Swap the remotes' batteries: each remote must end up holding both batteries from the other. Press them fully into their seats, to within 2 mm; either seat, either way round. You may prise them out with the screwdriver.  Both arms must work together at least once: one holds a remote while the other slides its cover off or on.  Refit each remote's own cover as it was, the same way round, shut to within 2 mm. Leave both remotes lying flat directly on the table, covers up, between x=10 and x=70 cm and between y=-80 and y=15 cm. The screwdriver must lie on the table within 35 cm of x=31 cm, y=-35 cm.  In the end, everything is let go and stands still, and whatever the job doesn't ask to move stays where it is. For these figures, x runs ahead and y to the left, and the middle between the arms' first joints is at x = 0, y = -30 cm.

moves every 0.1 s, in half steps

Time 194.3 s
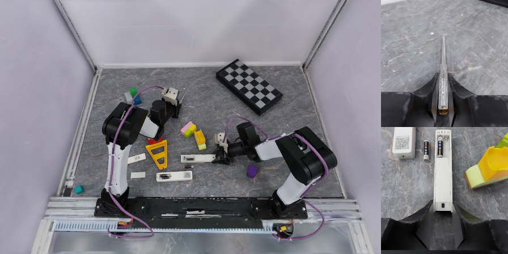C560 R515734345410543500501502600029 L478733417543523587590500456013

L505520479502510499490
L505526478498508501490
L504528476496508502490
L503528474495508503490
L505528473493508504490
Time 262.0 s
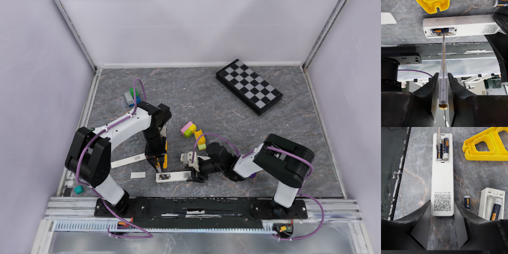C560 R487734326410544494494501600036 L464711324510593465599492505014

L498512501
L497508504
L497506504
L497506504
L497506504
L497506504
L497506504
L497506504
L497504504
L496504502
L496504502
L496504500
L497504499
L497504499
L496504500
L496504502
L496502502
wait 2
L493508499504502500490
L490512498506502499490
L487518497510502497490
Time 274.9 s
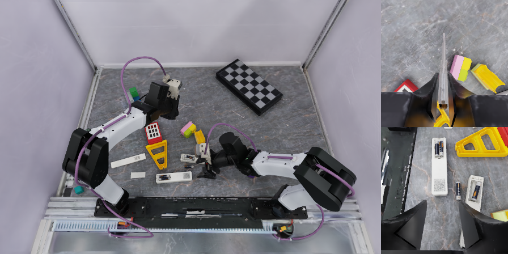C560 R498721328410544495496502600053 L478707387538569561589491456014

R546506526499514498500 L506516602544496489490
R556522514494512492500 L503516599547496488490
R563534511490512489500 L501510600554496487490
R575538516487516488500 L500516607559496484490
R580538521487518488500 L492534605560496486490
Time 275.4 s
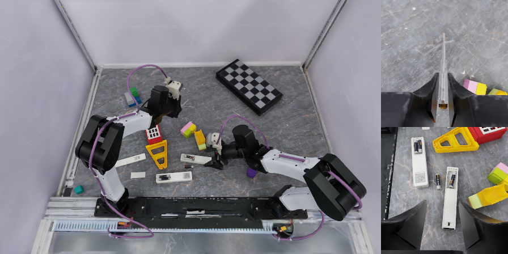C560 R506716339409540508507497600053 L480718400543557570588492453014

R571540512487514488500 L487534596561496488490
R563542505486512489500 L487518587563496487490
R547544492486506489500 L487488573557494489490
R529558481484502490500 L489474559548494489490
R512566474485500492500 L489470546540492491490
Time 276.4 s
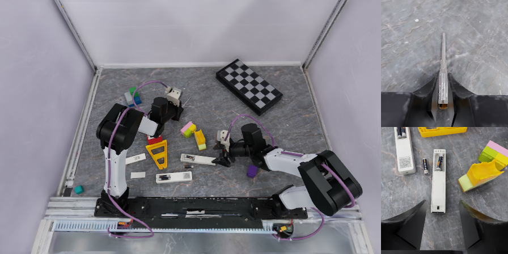C560 R514722345410541514515498599053 L481734411549537579586498449014

R508532480489502492500 L479496520519490497490
R509534478489502492500 L476498519517488498490
R510532479487502493500 L477504516515488499490
R509526487490504494500 L476504514513488500490
R504516496493504495500 L475504512512488501490
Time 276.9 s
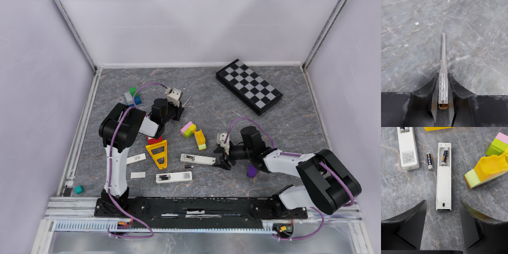C560 R515725342411543513515501599053 L481734412549533580586498448014

R503506501 L474504511510488502490
L473504509510488502490
L473504509510488502490
L473504509510488502490
L473504509507488501490
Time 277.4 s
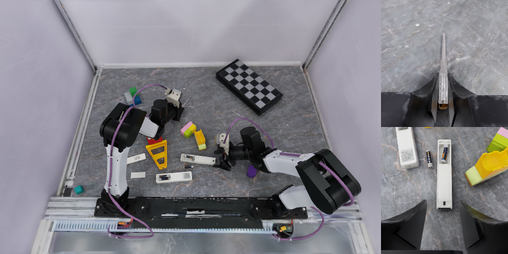C560 R516726342412545513516502599053 L481734413549531581586499448014

L477504507505490502518
R499496503 L479504508502490504518
R497496504 L485504505501492502516
R497494504 L492504502
R497494504 L497504499
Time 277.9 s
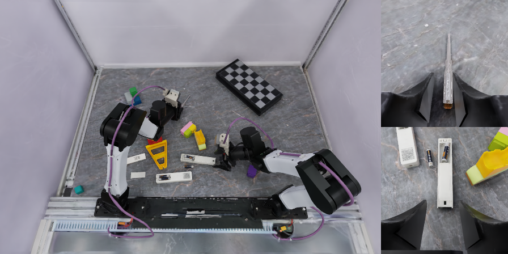C560 R516727341412545513516503599053 L478734414545529584588501452030

R498494505 L501504497
R497494504 L501504497
R497494504 L501504497
R497496504 L501504497
R497496504 L501504497
R499496503 L501504497
L501504497
hold
L501504497
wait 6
R492520502 L503480496
R482540504501498502500 L504456496
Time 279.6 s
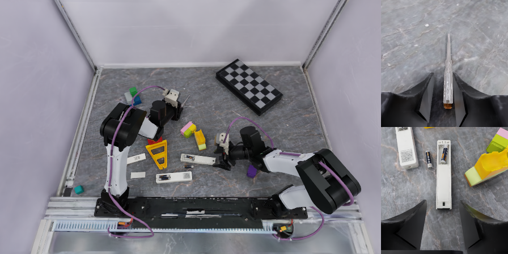C560 R515727342412545513516502599053 L478734414545529584588501453030

R482552504 L512430492491502500500
R485554501 L520404486487502500500
R492530502 L540392478476502496500
R496514500505500502500 L557380480471502492500
R500508496 L575380476468502489500
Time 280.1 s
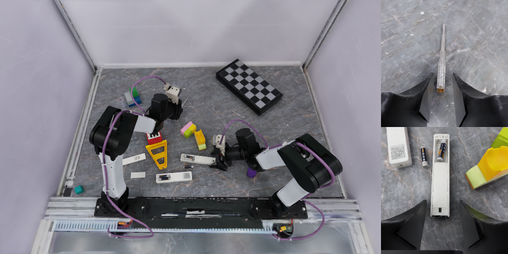C560 R513733344411544512514503599053 L480729408543548576588494454030

R503508492 L581390464462500490500
R504510491 L570408447457498495525
R504510489 L562418436454496498525
R504510489 L554422429455494500519
R504510491 L548420422456492502500
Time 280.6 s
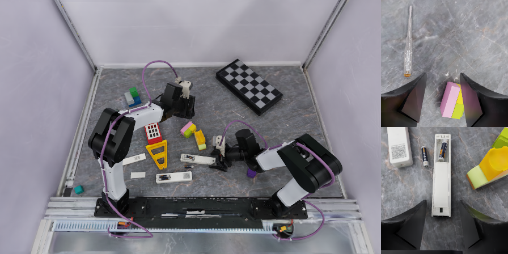C560 R513734343411544512514502599053 L491723396541572556589481458055

R503506496500502500465 L542420419460490504500
R502504499500502500465 L539420413461488506500
R502506499500500500474 L531426411462488508500
R500506500497500499490 L525434407462488510500
R501506497497500499490 L519444435476490505500
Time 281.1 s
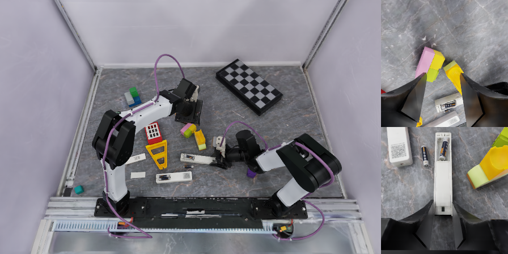C560 R513734343411544513515501599029 L495717379531589533593479469055

R501508497497500499490 L514456433476490510500
R503508496 L512464429475488512500
R503508496 L515462445483490511500
R504508496 L514470439482490513500
R504508496 L506480432479490517500
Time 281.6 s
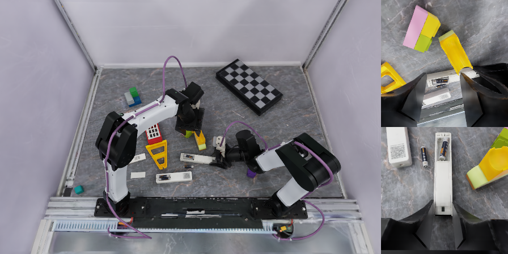C560 R512734343411543513515501599029 L495716366520596518596484477055

R504508496 L505480442485490514500
R505508497496496497490 L502486436484490517500
R507508501496494497490 L500490437487490518500
R507506501496492497490 L500494442487490518500
R508506503496490496490 L500506451490492516500
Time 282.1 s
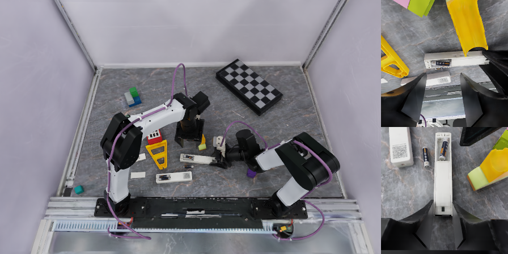C560 R512734343410543510512501599029 L492718352504600503599496485055

R509508504496490496490 L501512462493494513500
R510508506497492495490 L501514470496494509500
R508506507498494496490 L501508479498496505500
R509506509498496496490 L506510490
R510506511497496495490 L510510497
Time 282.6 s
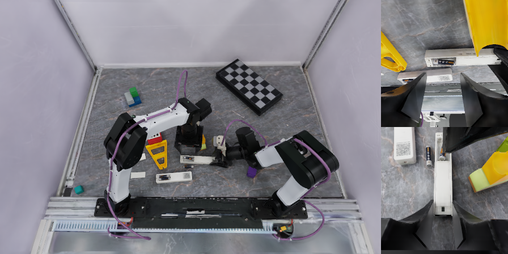C560 R512734343409542505506501600029 L491722346498600497599502488055

R510508511497498495490 L514512502507502496500
R510508511497498495490 L516512505509502496500
R510508511 L520510508509502496500
R511506513 L521508510510502493500
R512508514497498495490 L521502510510502493500
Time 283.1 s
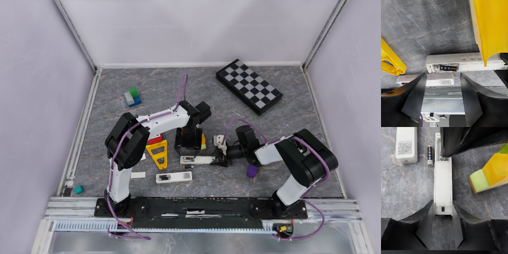C560 R513734343409542501502502600029 L490725346496600496599503488055

R513508518499494494490 L520498508508502494500
R513508518499496494490 L521492510508502494500
R513508512499498494490 L521490510508502494500
R510508506497500495490 L521488510508502494500
R510506506497502495490 L521488510510502493500
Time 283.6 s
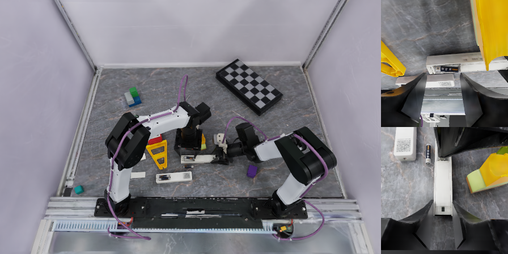C560 R513734345409542499499501600029 L490726345496600496599503488055

R510506506497502495490 L521488510508502494500
R510508506497504495490 L518488509508502494500
R510506506497504495490 L512488510507500496500
R507506505497504495490 L509488509505500497500
R506506504497504495490 L507488510
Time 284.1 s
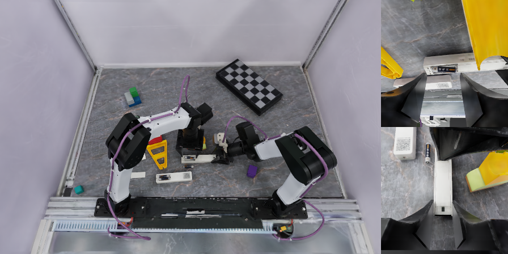C560 R514734345409542498498502600029 L492726346498600499599502488055

R505506502 L505488506
R503506501 L504492503
R504504503 L499494498
R504504503 L499496498
R504504503 L499496498
R503504501 L499496498
R503504501 L499496498
R503504501 L499496498
R503504501 L497496499
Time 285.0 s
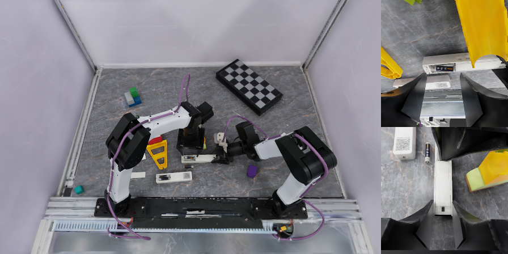C560 R514734345410543498499502600029 L493725347498600500599502488055

R503504501
R503504501 L497506495503500496500
R503504501 L496512491505498493500
R503504501 L494520487505498493500
R503504501 L494522487
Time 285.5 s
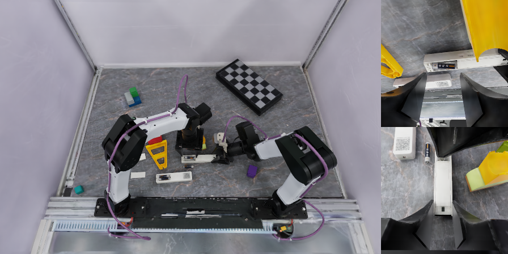C560 R514734345410543498499502600029 L491725345500600501599500488055

R503504501 L499522494
R503504501 L500520496
R503504501 L497520495
R503504501 L494524492
R503504501 L494528492496500504500
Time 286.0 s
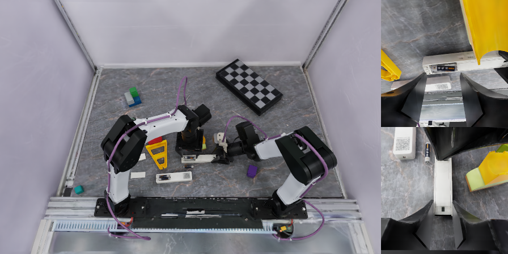C560 R514734345410543498499502600029 L492727345501600502599499488055

R503504501 L498524496
R503504501 L501524497496500504493
R503504501 L499530498494500505493
R503504501 L499530498494500505495
R503504501 L499528498494500505500
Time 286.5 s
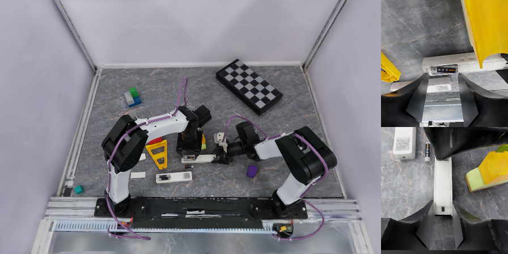C560 R514734345410543498499502600029 L492728345501600502599500488049

R503504501 L499526498494500505500
R503504501 L499522498496500504500
R503504501 L499522498496500504500
R503504501 L499520498496500504500
R503504501 L499518498496500504500
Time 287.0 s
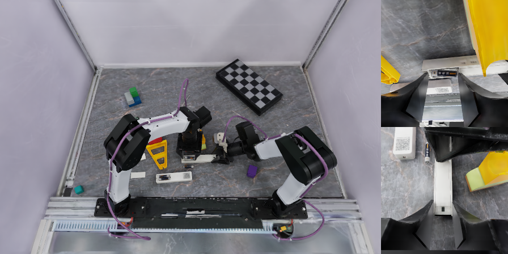C560 R514734345410543498499502600029 L491730345499600500599501488049

R503504501 L500510500
R503504501 L501506502
R503504501 L501506502
R503504501 L500506500
R503504501 L500506500
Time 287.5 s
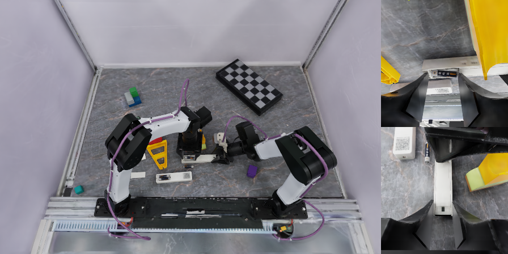C560 R514734345410543498499502600029 L491730345498600500599502488049

R503504501 L500506500
R503504501 L501504502
R503504501 L501504502
L500504500
L501504502
L501504502
L502504504
R503504501 L503504505
L503504505
R503504501 L503504505
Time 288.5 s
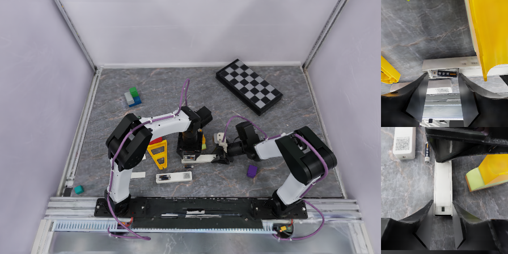C560 R514734345410543498499502600029 L491730345498600499599502488049

R503504501 L503504505501498497486
L503504505501498497486
L504504507503498496489
L503504505503500496492
R503504501 L503504505501500497492
L504504503501500497492
L504504503
L504504503
L504504503
L504502503
L504504503
L504504503
L504504503
L504504503
L504504503
L504504503
R503504501 L504504503
L504504503
L504504503
L504490503
L503474501
L503462501
L503448501
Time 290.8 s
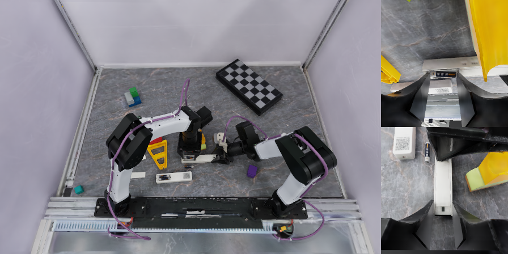C560 R514734345410543498499502600029 L491730345497600499599502488043

L503448501
L502450499
L493456472502492499490
L486460449503484501490
L481462445503484501490
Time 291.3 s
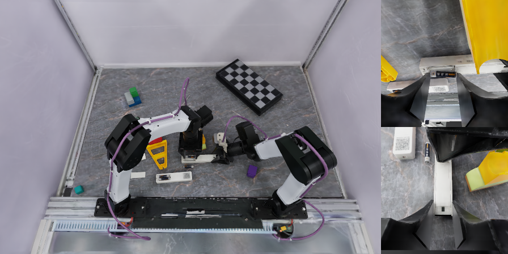C560 R514734345410543498499502600029 L493728344499600501600501492043

L480466438503484501490
L483472448503484501490
L479480454504484503490
L479482459504486503490
L483480470504490503490
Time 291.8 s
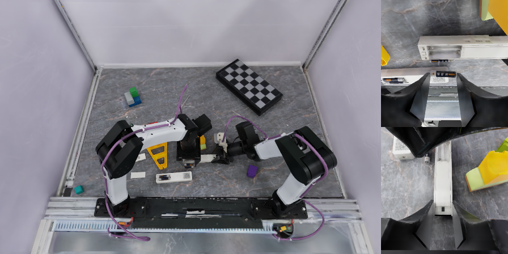C560 R514734345410543498499502600029 L491727335500600501600500499043

L485484483504492503490
L484490490504494503490
L482496491503496505490
L481500489
L482500491
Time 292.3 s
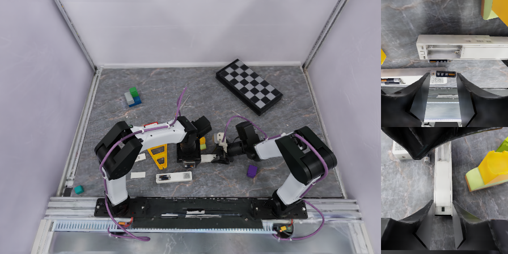C560 R514734345410543498499502600029 L492728335501600502600499503043

L481498489
L479496488501500506490
L479494488499502507490
L478492487499502507490
L479490488499502507490
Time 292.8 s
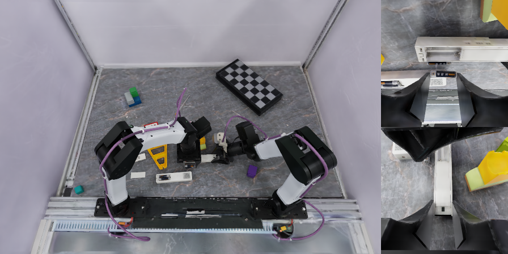C560 R514734345410543498499502600029 L492729335501600503600498503043

L478490487499502507490
L480490487499502507490
L484490490
L490488494
L494492496
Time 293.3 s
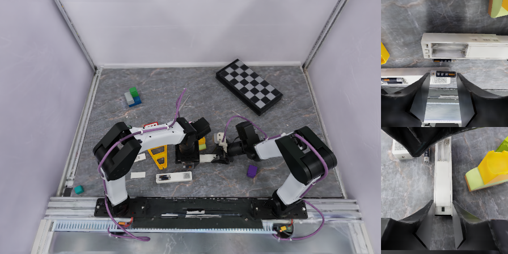C560 R514734345410543498499502600029 L490728334499600503600501502043

L496496497
hold
hold
hold
hold
L503508501504498498490
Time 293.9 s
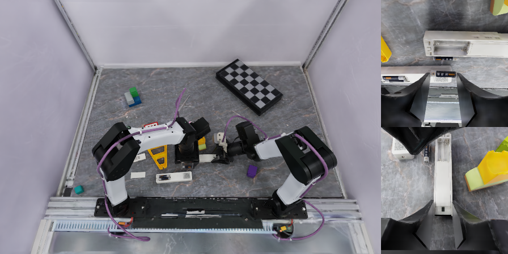C560 R514734345410543499499502600029 L490728333498600503600502502043

L504516503504498496490
L506520504508496494490
L513520507511496490490
L518510513511496490490
L519504515509496491490
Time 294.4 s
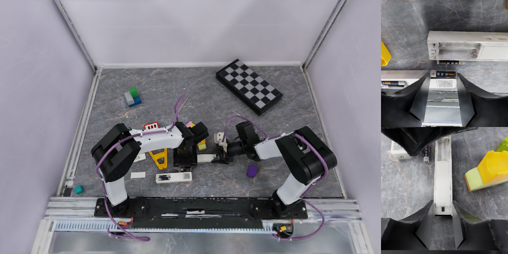C560 R514734345410543499499502600029 L488731332498600504600502502043

L518498513507496492490
L515498513505496493490
L512506510503496496490
L511512508
L508518507498496501490
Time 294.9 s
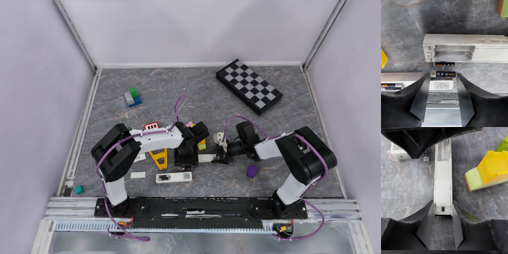C560 R514734345410543499499502600029 L489732333500600506600500503043

L507524505497496504490
L504524504496496504490
L504522504497498504490
L507516505
L508512507
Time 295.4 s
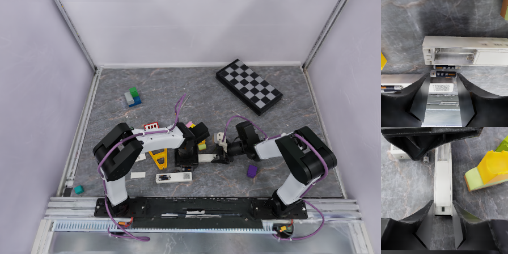C560 R514734346410543499499502600029 L489733333499600505600501503043

L508512507
L508512507
L507510505499498503514
L507506505500498500510
L508498507502498499508
L508494507
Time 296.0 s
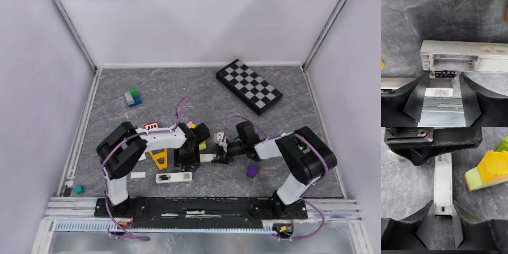C560 R514734346410543499499501600029 L490735333498600504600502504053

L504496504
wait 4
L497482499501500497500
L497464499504500494500
L499436498501500497500
L500406500500500500500
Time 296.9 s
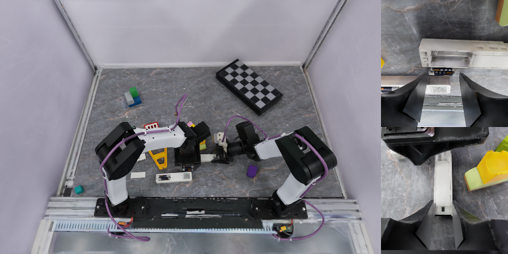C560 R514734346410543499499501600029 L491732334498600505600501504053

L500416500
L496440497
L455470478495500503500
L427484465493500504500
L428484467
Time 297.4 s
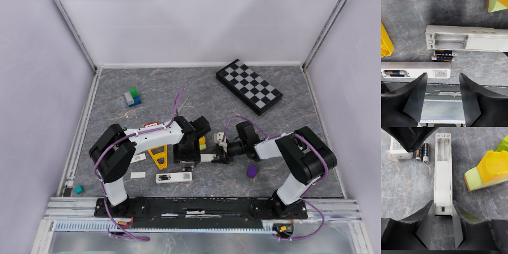C560 R514734346410543499500501600029 L488724333498600505600501505053

L418484465494500501500
L420488469493502499500
L426496468491502500500
L429496466490504498500
R501502497 L442494469492504497500
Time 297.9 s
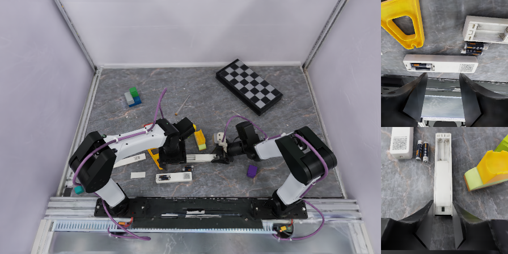C560 R514734346410543499500501600029 L476722330497600505600502507053

L444496468492506497500
R501502497 L451496469492504497500
R501502497 L458498470492504497500
R501502497 L469500473490504498500
R501502497 L474506475490504498500
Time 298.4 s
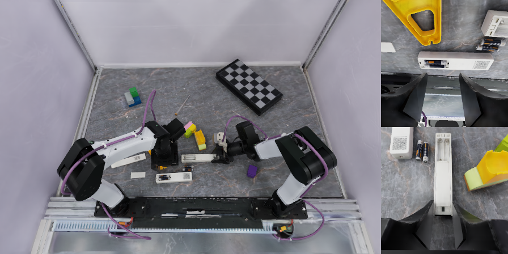C560 R514734346410543499500501600029 L469722328498600504600502507053

R501502497 L477510476490504498500
R501502497 L476514474490504498500
L478516478492504497500
L481514480496504496500
R501502497 L487510484496504496500
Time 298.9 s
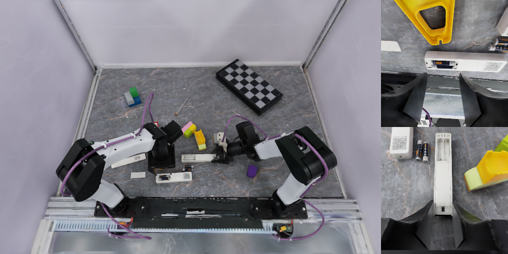C560 R514734346410543499500501600029 L465724325496600501600504506053

R501502497 L493506486497504495500
R501502497 L496502488496504493500
R501502497 L496502488497502495500
R501502497 L494502487496502496500
R501502497 L494502487496502496500
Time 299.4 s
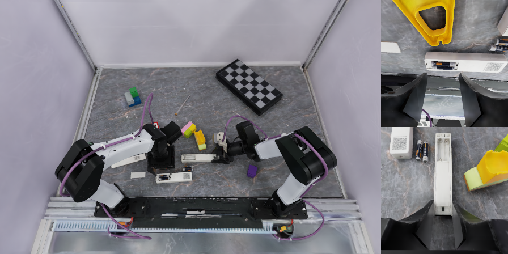C560 R514734346410543499500501600029 L465725325497600502600503506053

R501502497 L495500489496502496500
R501502497 L498500492
R501502497 L500500496
R501502497
R501502497
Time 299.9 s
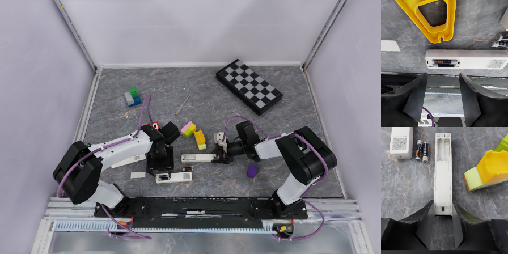C560 R514734346410543499500501600029 L465724324499600500600501505053

R501502497
R501502497
R501502497
R501502497 L501512502504500496500
R500502496 L504520503509500491500
R500502496 L504524504513500489500
R501502497 L510514511513500489500
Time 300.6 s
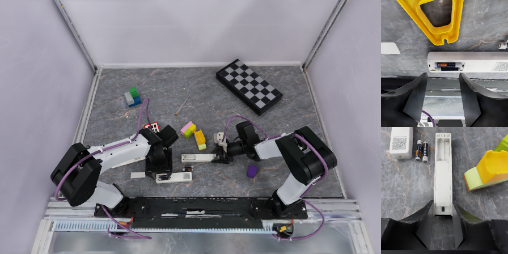C560 R514734346410543499500501600029 L463727323500600501600500505053

R500502496 L514504515511500490500
R501502497 L513500513508500494500
R501502497 L509498509504500496500
R500502496 L505504506500500500500
R500502496 L504510504497500504500
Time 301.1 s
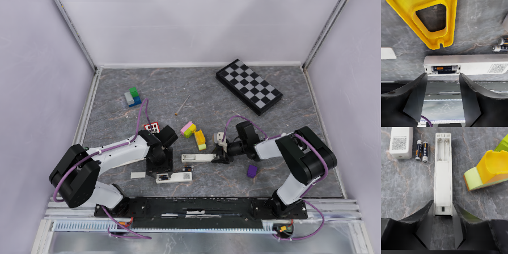C560 R514734346410543499500501600029 L465728324503600505600497505053

R500502496 L504514504496500504500
R500502496 L504520504493500508495
R500502496 L504520504491500509495
R500502496 L507514505495500507500
R500502496 L509506509
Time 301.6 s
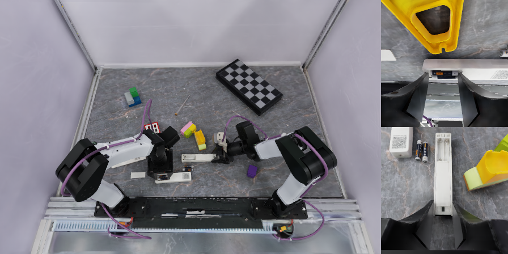C560 R514734346410543499500501600029 L464731323499600500600501505048

R500502496 L509504509
R500502496 L508504512
R500502496 L508504512
R500502496 L508504512
R500502496 L509502509
R500502496 L507502510
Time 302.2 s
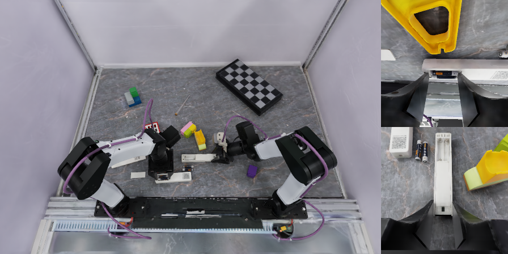C560 R514734346410543499500501600029 L464731323498600498600502505048

R500502496 L507502510
R502502495 L505502511
R500502496 L506502508
R500502496 L504504509
R500502496 L504502509
R500502496 L504502509
R502502495 L504502509
R500502496 L504502509
R500502496 L504502509
R500502496 L504502509
R500502496 L506502513
R500502496 L506500517504496498500
